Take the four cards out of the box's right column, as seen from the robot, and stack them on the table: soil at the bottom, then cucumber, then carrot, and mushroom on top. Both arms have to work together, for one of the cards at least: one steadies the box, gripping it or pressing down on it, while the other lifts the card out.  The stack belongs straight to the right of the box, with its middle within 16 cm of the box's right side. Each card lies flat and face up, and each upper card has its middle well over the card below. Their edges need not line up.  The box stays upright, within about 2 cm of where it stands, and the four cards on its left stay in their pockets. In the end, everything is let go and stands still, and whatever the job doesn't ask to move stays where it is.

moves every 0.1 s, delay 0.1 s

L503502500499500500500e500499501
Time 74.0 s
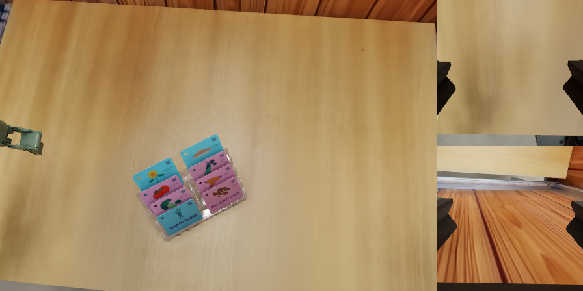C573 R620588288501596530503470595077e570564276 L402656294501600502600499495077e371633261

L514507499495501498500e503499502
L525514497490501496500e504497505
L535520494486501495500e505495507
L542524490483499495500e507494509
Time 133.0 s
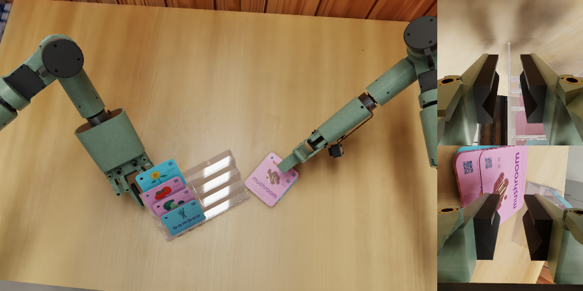C573 R528687293430552452465415460019e592639258 L456690275532572438589499546019e380627269

R506498508 L500500500500500500518
R507496508 L500499500500500500513
R506492506500500500511 L498496504500500500519
R504489504500500500511 L496492508500500500513
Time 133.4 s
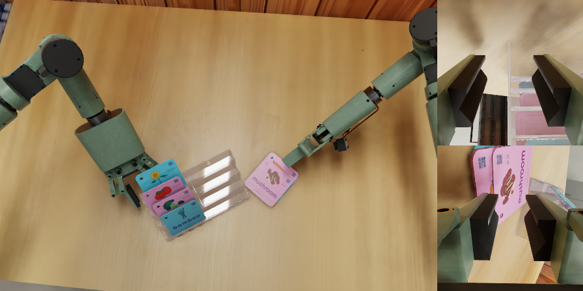C573 R531686296430552452465415460022e594636261 L456690276532572438589499546039e380627269

R504488503500500500517 L496490509500500500518
R504487503500500500511 L496490509500500500512
R504487503500500500526 L495490509500500500510
R504487503500500500521 L495490509
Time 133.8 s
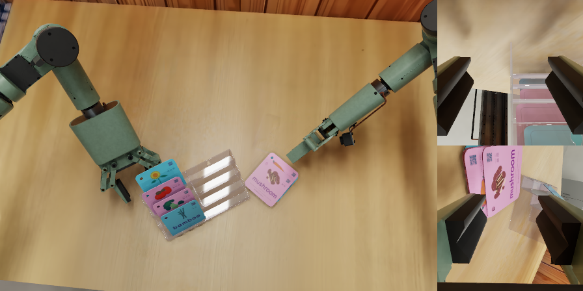C573 R533681297430552452465415460042e594635262 L454687279532572438589500546057e380625271

R505487503500500501514 L495490509
R504487503 L496491509
R502493502 L498494505
L500498501
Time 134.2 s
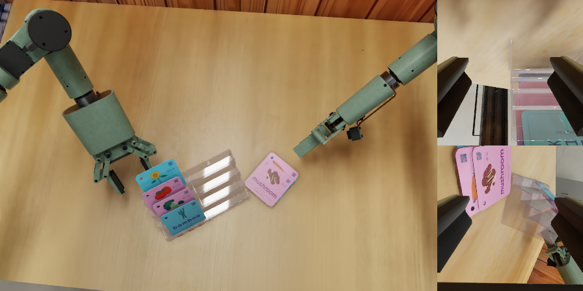C573 R534676298429552452465415460060e595634263 L452683282532572438589500546059e380622273

hold
hold
R499502498500500497500e499501499
R496508492501498492500e495503495
R491515485503496486500e491505492
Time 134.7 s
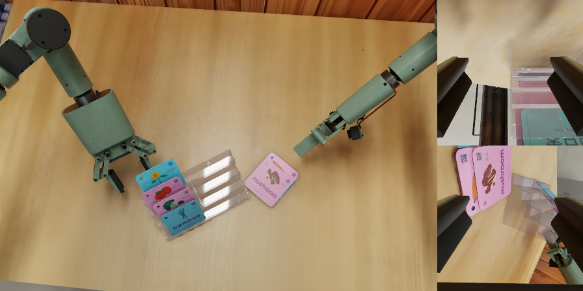C573 R534676298431554452463417460060e594634262 L452683282532572438589500546059e380622273

R486518479506494481500e487507488
R483518475510493479500e485509485
R479516472512494479500e484509483
R475511470514494481500e484509482
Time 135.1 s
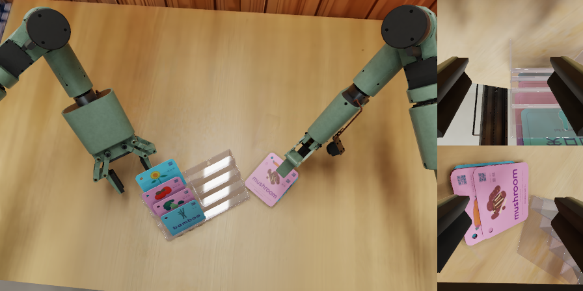C573 R528683289454576454444435449060e589637258 L452683282532572438589500546059e380622273

R473506469516494484500e485507483
R472502470516494488500e487507484
R475499472514495493500e489505487
R481497477511496496500e493505490
